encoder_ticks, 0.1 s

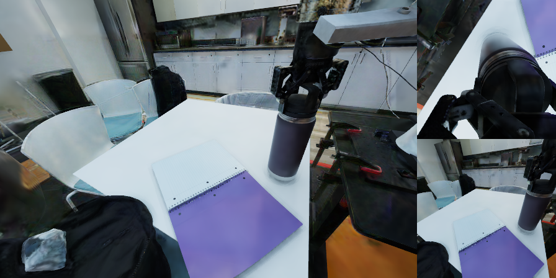R joints -6 -17 31 -156 11 140 72, 357 154 226, -2 -1 -100, 85 53 -2, 77. Camera 392 548 400, 39 -71 -59, -90 -43 -7
1979,1853,2402,275,2178,3646,2865,77

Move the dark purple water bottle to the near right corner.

1986,1778,2329,258,2185,3596,2722,37
